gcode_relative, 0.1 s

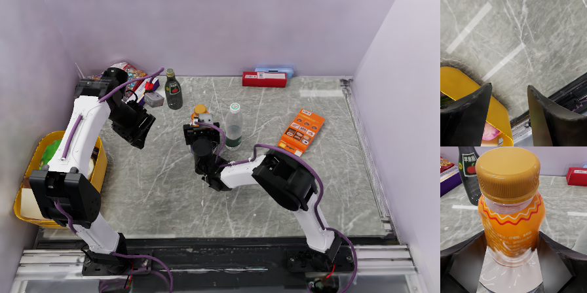R 419 58 135, 100 7 -1, 7 -100 2, 60. L 313 247 209, 22 -28 -93, -68 -73 6, 47. Camera -185 19 961, 53 -2 -85, -2 -100 2

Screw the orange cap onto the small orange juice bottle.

T1 G91 G1 X0.6 Y-0.6 Z0.1 A0.3 B-0.1 C-0.2 S26.3
T2 G91 G1 X0.1 Y-0.1 Z-1.1 A0.0 B0.4 C0.2 S45.6
